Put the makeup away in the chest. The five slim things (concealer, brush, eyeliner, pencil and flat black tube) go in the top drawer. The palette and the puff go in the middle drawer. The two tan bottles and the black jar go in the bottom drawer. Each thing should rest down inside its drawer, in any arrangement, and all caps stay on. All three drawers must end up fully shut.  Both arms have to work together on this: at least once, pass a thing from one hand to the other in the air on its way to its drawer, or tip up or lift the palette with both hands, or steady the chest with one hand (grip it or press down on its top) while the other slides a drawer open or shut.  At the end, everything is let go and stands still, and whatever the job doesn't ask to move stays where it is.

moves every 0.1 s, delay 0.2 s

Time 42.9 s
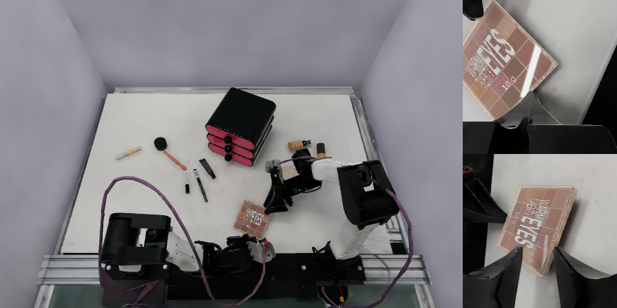C559 R528727333411539477501552585032 L516737312563552558535547419000

R494478461484497501500 L489516498498501508500
R493480460485498500500 L489517498498501508500
R493480458486498499500 L489517498498501508500
R492482457485497498500 L489516499497501508500
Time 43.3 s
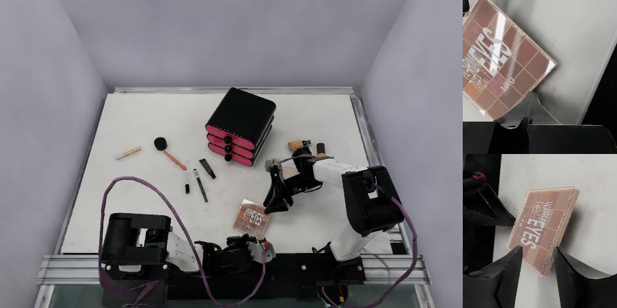C559 R527723332410539478501550587032 L516737312563552558535548419000

R492485455484497497500 L489516499497501508500
R493489456483498496500 L489516500497501508500
R495493456484498495500 L489516500497501508500
R495496456483498494500 L489517500497501508500
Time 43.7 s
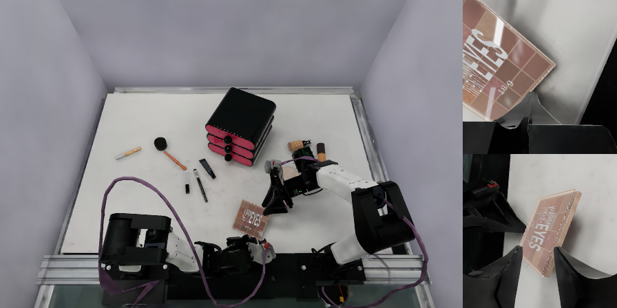C559 R524716328410538480500545589033 L516737311563552558535548419000

R497501459483498493500 L489516500497501507500
R498505461483499493500 L489516500497501507500
R500508463484499492500 L489516500497501507500
R500510464485499491500 L489517500497501508500
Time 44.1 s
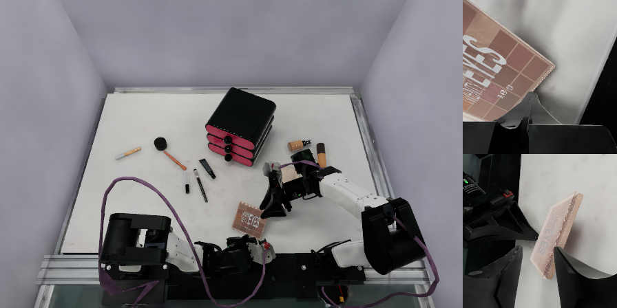C559 R522712324409537480499545589033 L516737311563552558535548419000

R500512464485499491500 L489516500497501508500
R502514468485500490500 L489517500497501508500
R505517473486500490500 L489517500497501508500
R507519477486500489500 L489516500497501508500
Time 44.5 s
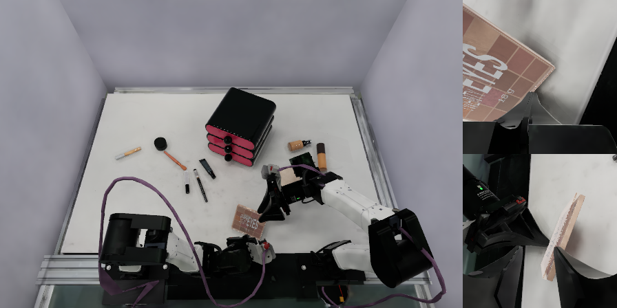C559 R520710320409535479497546589032 L516737311563552558535548419000

R507520479487500489500 L489516500497501508500
R507520479487500489500 L489516500497501508500
R507520479487500489500 L489516500497501508500
R507520479487500489500 L489516500497501508500
R507520479488500489500 L489516500497501508500
